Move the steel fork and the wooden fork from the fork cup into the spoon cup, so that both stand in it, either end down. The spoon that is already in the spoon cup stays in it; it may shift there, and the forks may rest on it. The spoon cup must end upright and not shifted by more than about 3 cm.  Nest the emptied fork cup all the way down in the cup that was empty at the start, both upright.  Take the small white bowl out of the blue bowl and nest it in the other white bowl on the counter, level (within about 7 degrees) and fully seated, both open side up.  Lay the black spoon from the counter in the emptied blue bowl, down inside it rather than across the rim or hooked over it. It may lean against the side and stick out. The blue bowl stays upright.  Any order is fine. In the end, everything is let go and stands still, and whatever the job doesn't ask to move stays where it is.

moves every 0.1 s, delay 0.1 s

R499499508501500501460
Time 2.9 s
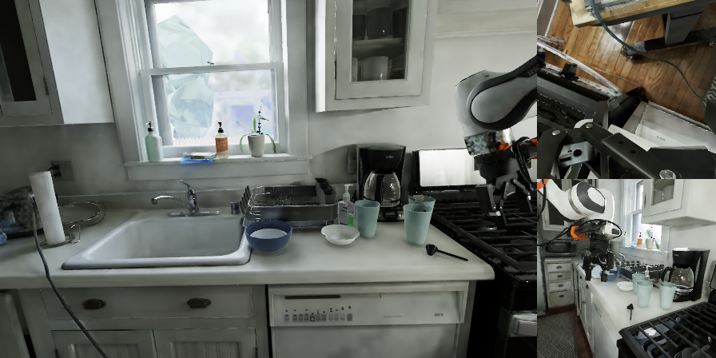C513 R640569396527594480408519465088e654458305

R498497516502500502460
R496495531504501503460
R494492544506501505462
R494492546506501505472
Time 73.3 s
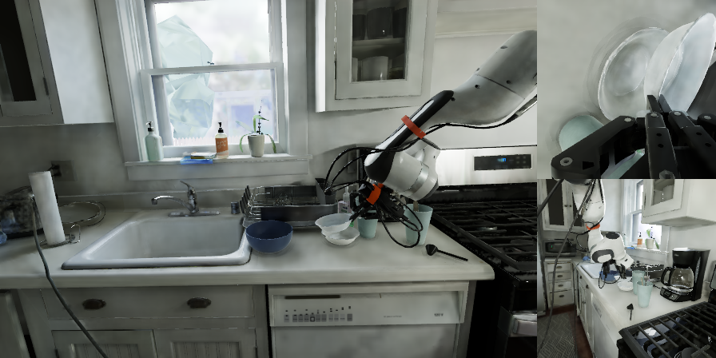C513 R566592470458578547426441532003e641476372

hold
R504505501501499501497
R508510503502499503497
R512517505503499504497
R514523505503499504497
R511523504503499503497
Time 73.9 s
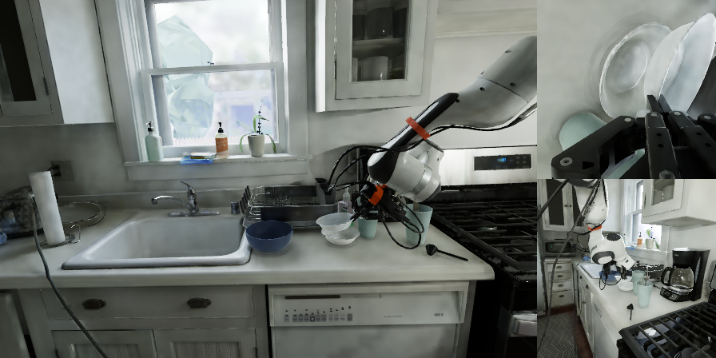C513 R568593471456576548428438531003e646478375

R507520504502499502497
R503515504
R502511504
R501509505
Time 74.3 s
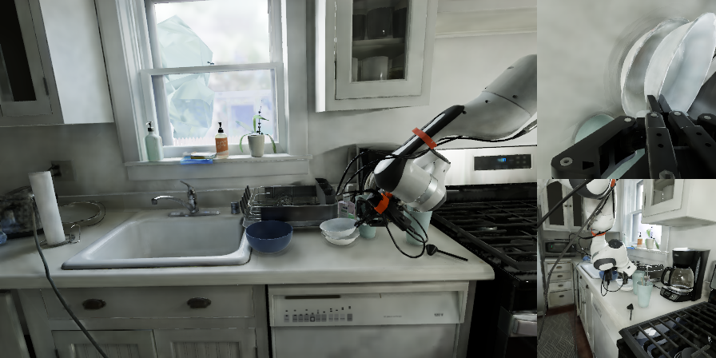C513 R572599472454574549429436530003e652484380

R501509506
R501510506
R501510505
R500508504
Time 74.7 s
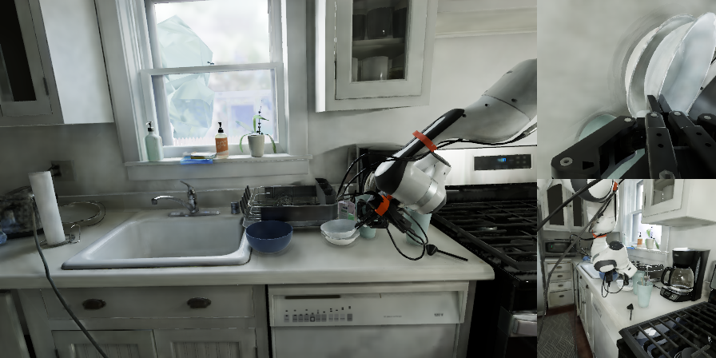C513 R572601473454574549429436530003e653485382

R500506503
R500505503
R500504502
R500504502
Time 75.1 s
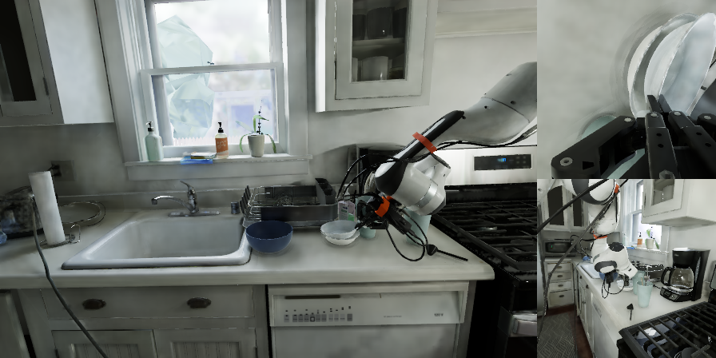C513 R572601473454574549429436530003e654486382

R500504502
R500503502
R501502501
hold
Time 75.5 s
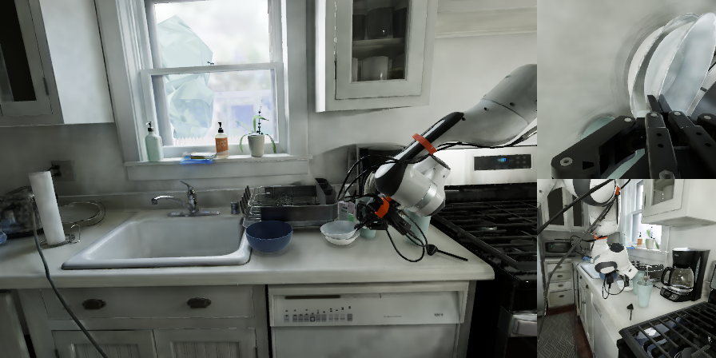C513 R572602474454574549429436529003e654487383

hold
hold
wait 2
R500500500500500500514
R500500500500500500511
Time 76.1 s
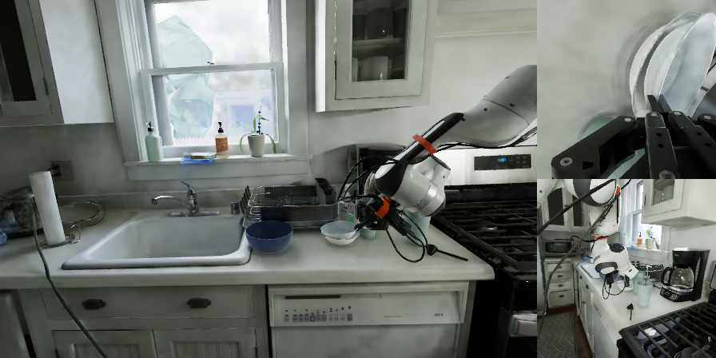C513 R572602474454574549429436529003e654487383

R502494497500500500510
R505490494
R507484491
R508478488499499500500
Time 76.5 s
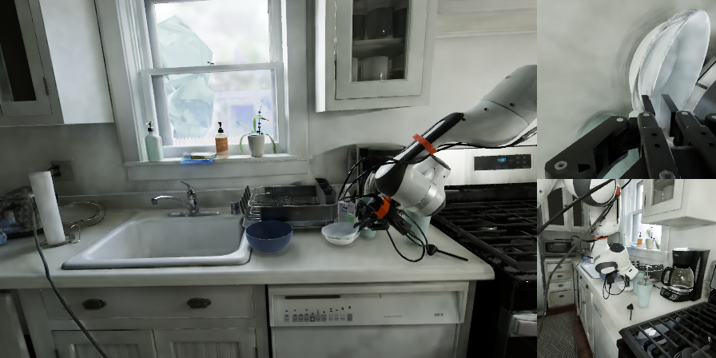C513 R573602475454573550429436528013e654487383

R507469486497494497500
R506463484495489494500
R507455482493483490500
R510449481492480487500
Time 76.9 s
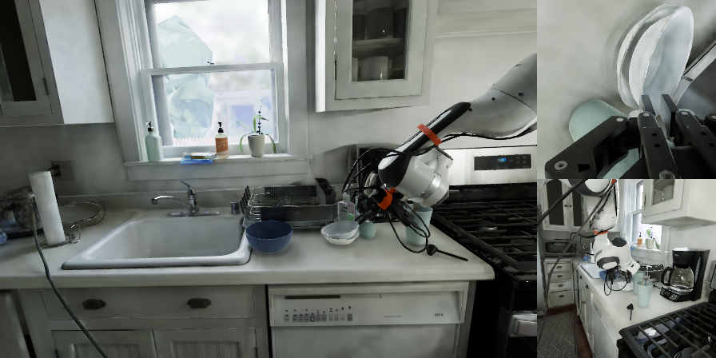C513 R573593474452575545426438523014e654480376

R520453479491478485500
R529461477491478484500
R540474473490478484500
R546485470490478485500
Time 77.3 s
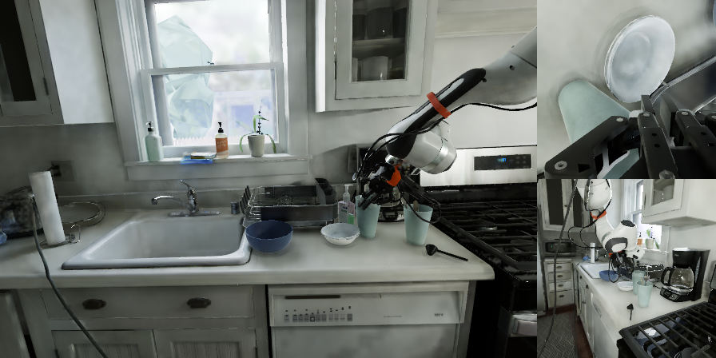C513 R578579471454584530414450509014e651470363

R549495469490478486500
R549500468491479487500
R538501472493483490500
R537502472494484491500
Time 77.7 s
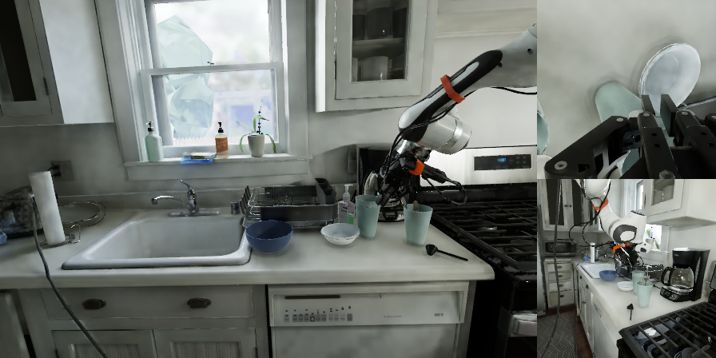C513 R590578465460590516408460496014e651466357

R539502471495483491500
R538501472496484491500
R542501470497483491500
R544502467499482491500
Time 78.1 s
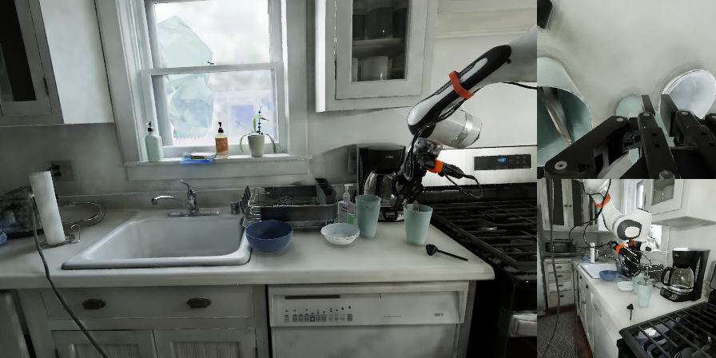C513 R600579461465593508407467482014e652464354

R543503467499483491500
R545503465501483492500
R546503464503483492500
R542503465503484493500
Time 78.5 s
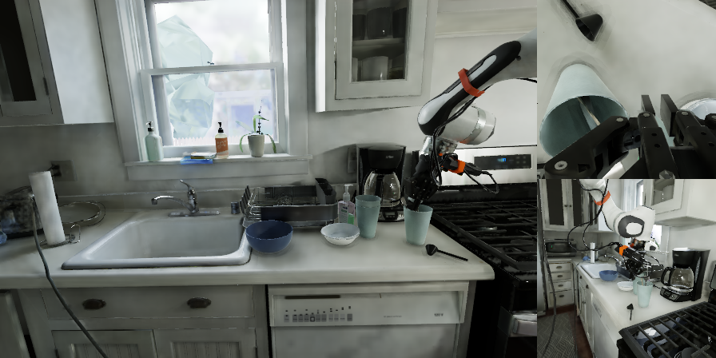C513 R612580456471595505410474466014e651462349

R541505464505483494500
R541508464506481495500
R532507470505486496500
R529515474507485496500
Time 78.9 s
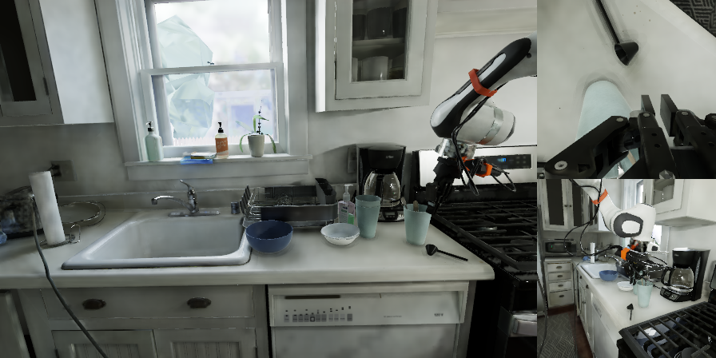C513 R626582448475597506417482446014e647460342

R526522478509483495500
R518520481507487497500
R514524484506488497500
R510524487506488497500
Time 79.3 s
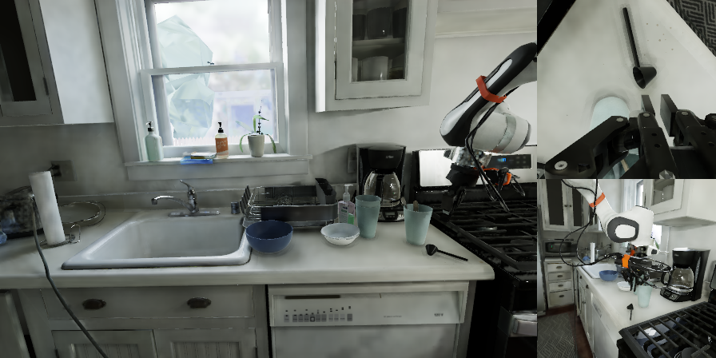C513 R632587445478597509426490434014e646459340

R507524489506488498500
R505524490505490498500
R502522492503492499500
R500520494502494500500
